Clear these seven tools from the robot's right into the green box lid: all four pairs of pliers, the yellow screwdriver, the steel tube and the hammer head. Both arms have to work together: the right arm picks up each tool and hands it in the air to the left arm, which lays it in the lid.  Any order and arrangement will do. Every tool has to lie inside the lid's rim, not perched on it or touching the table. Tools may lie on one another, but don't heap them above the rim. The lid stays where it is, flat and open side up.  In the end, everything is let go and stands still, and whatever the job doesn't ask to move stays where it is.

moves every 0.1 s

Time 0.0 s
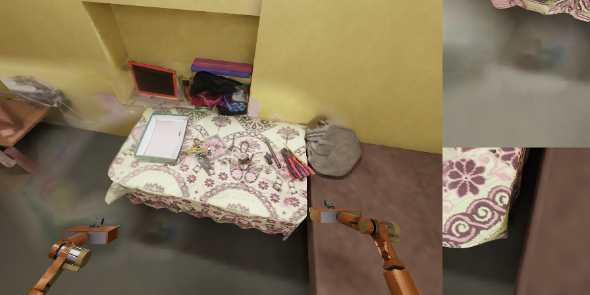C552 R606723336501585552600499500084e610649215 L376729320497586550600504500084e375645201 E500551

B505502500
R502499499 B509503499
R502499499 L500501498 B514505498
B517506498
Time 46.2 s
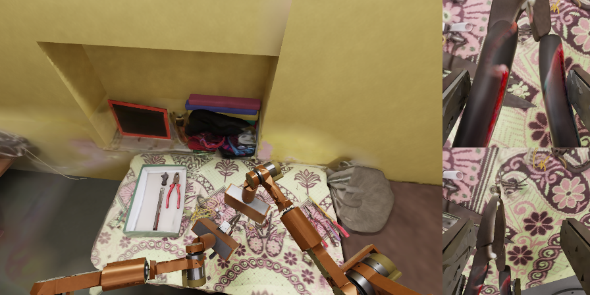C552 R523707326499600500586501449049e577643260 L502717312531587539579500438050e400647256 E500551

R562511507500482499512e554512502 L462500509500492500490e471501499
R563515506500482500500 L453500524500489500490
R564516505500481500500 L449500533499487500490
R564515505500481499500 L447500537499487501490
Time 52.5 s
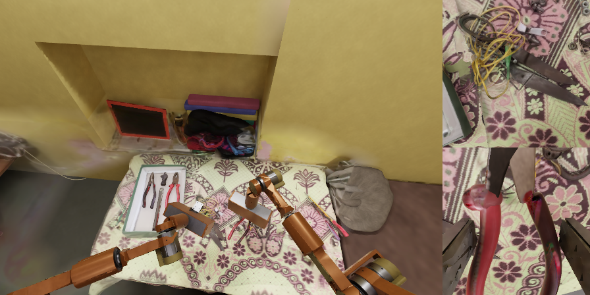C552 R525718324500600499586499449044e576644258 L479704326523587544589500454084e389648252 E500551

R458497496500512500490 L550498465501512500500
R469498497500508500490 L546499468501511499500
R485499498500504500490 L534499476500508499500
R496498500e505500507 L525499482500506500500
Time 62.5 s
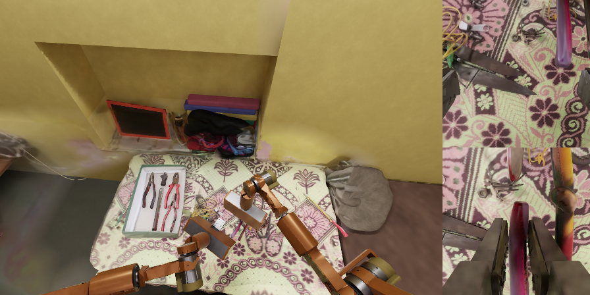C552 R518717323500600500580500440009e572643258 L501704310529587540581500441063e400648250 E500551

R467497498500508500492 L523498491500507500500e508497513
R483499499500504500492 L510499496500503500500e502498510
R495499501 L502499500
Re503500504
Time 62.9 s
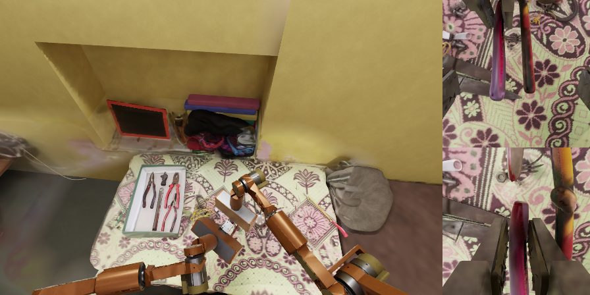C552 R512717323500600500577500436009e567640259 L506703308532586539578500437063e403647253 E500551

hold
hold
hold
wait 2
L501508504
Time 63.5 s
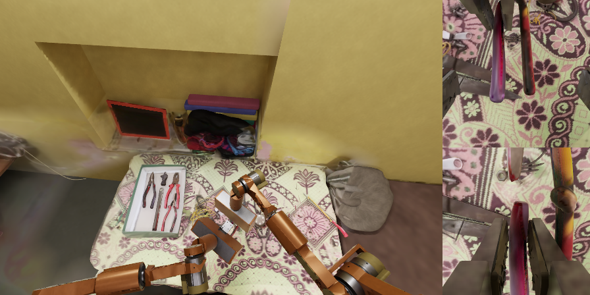C552 R511717323500600500577500436009e567641259 L505704308532587539578500437063e403647253 E500551

L503517507
L505523510501500500492
L507526512501500500492
L506519509500500500495e505496514
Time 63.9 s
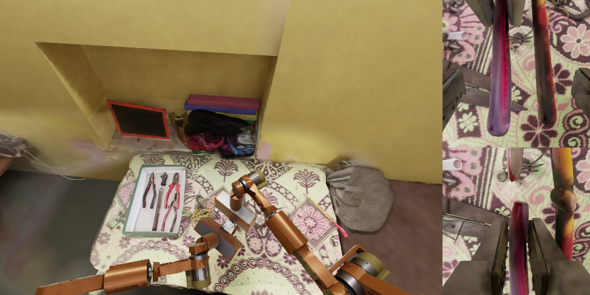C552 R512717323500600500577500436009e567641259 L507714312531587539578500438056e405647254 E500551

L505511506e503496515
L503505504501500500460
L500502502500500500460
L500500500500500500464
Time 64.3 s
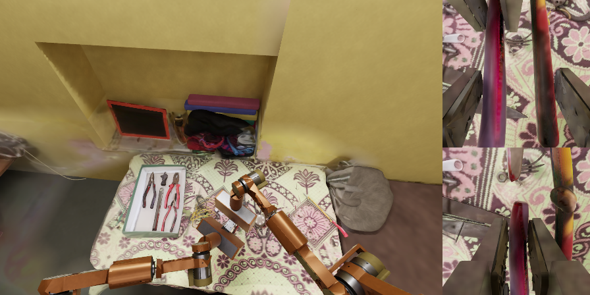C552 R512717323500600500577500436009e567641259 L508716313531586540578500438037e406646257 E500551

L500499500500500500464
L500500500500500500464
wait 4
R499500500500500500514
R499500500500500500508
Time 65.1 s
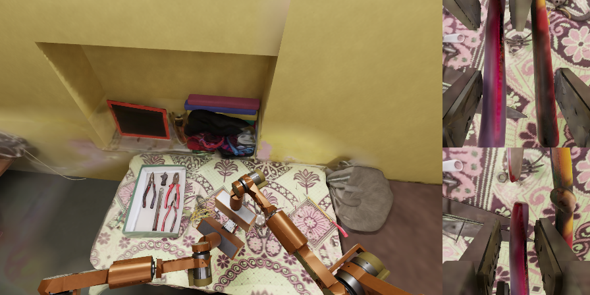C552 R511716323500600500576500436018e567641259 L508716313531586539578500438037e406646257 E500551

hold
hold
hold
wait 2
R501486502
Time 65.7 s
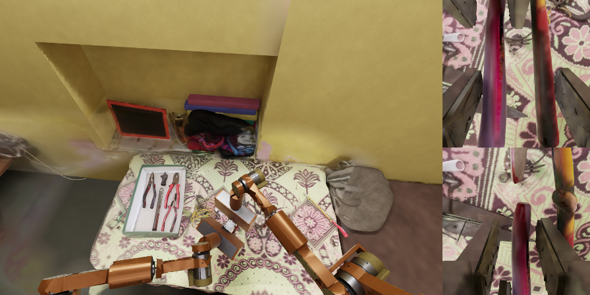C552 R511716323500600500577500436018e567640260 L508716313531587539578500438037e406646257 E500551

R503472503
R524475506500493500500 L495500494
R544483509500486500500 L489500489
R559498510500483500518e550512506 L473501490500497500490e475503495
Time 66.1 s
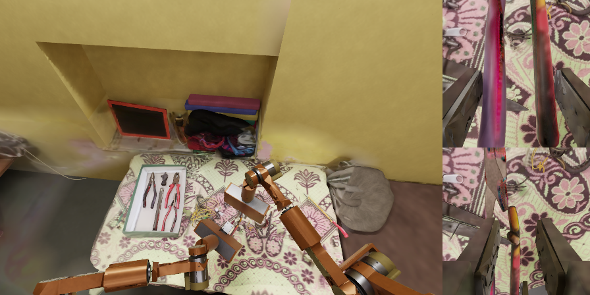C552 R521706326500600501583500444018e574642261 L506716312531586540578500438037e403646256 E500551

R562511508500482500518e555511504 L460501495500494500490e467503492
R566515509500481499505 L448501505500491501490
R565513509500481499500 L443500512500489501490
R565513509500481500500 L440501515500488500490
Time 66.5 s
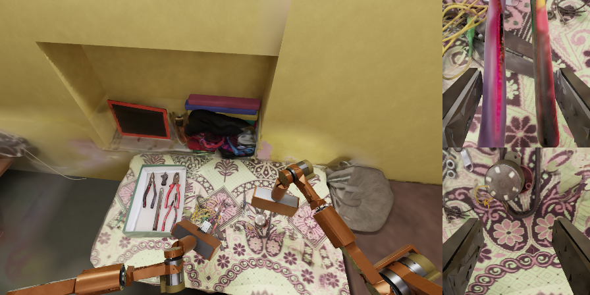C552 R550712330500600500597500475036e599646261 L483716314525586544587500450037e386647251 E500551

R565513508500481500500 L439501515500488500490
R565513508500481500500 L439500514499488501490
R564513509500481500500e544496496 L440500514499488500490e470497480
R565513509500481499500e542494496 L441500515500488500490e472497479
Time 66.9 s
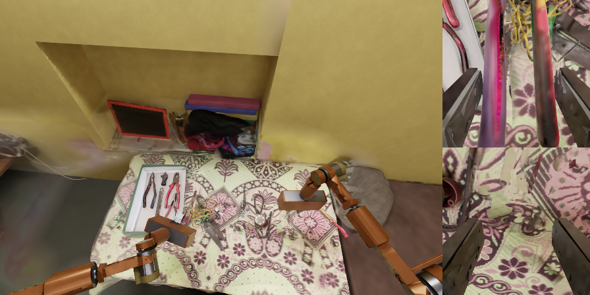C552 R577717333500600500600500505036e620645260 L458715321517587547594500467037e372646246 E500551

R564512508500481499500 L441500514500488500490
R565512509500481500500 L440501514500488500490
R565513509500481500500 L439501515500488501490
R564514508500481499500 L442508514500489501490
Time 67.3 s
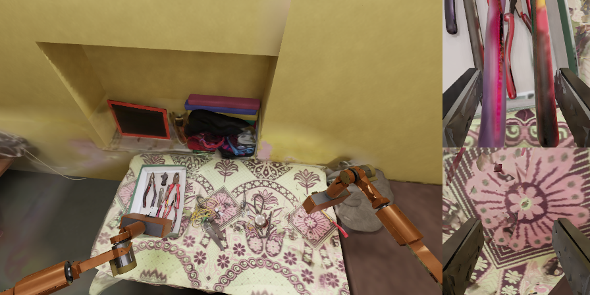C552 R603723337500600500594500535036e637641260 L433716327508587549599500484037e360644241 E500551

R563515508500481499500 L443515513500490500490e480494487
R551527507500487500500 L452526510500493500490e487496488
R538538505500492500500 L461534508500495500490
R521534502499496500500 L475530505
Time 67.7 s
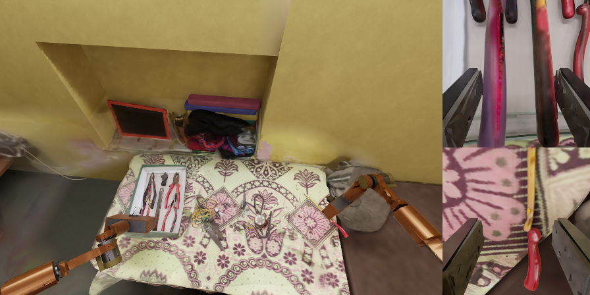C552 R623734339500600500586500551036e645637261 L416726331504587550600500493037e355642237 E500551

R510527501 L486523502
R502514501 L494511501
R500503500 L499503500
L500500501
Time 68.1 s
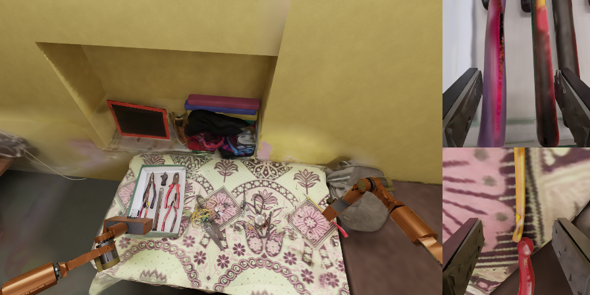C552 R626740339501600500586500551036e643638262 L411732331503587550600500494037e354642237 E500551

hold
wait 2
R499502503501500500492
R498504506501499500492
R498507504 L500508500
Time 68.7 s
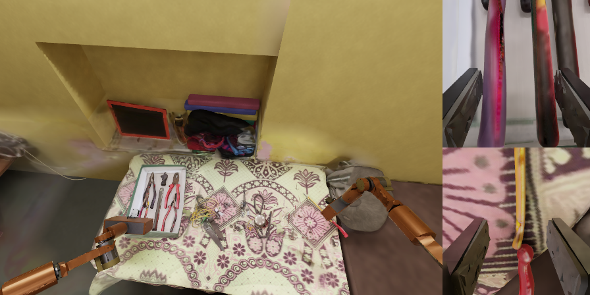C552 R625741340500600500586500552030e642638263 L411733331503587550600500494037e355642237 E500551

R499509501 L500517499
R500511500 L500521499
R500511500 L501522500
R499510500 L501518500
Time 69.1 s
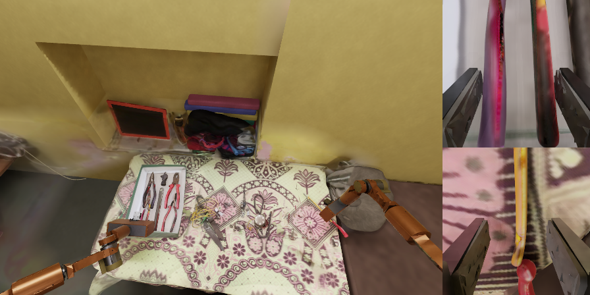C552 R625746340500600500586500552030e640638265 L411741331503587550600500494037e358643237 E500551

R499509500 L501513500
R500506500 L500508501
R500504501 L500506500
R500502501500500500471 L500503500500500500514
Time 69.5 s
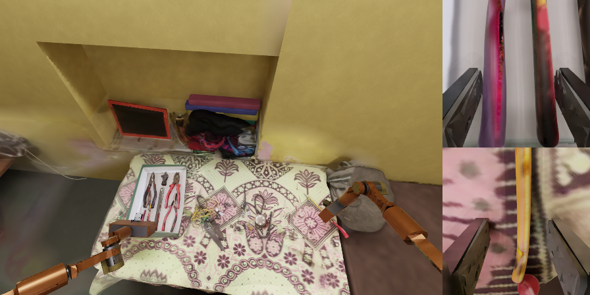C552 R625748340500600500585500552020e639638266 L411744332503586550600500495038e360644238 E500551

R499500500500500500471 L500501500499500500508
R500500500500500500490 L500500499499500500505
R500500500500500500495
R500500500500500500495
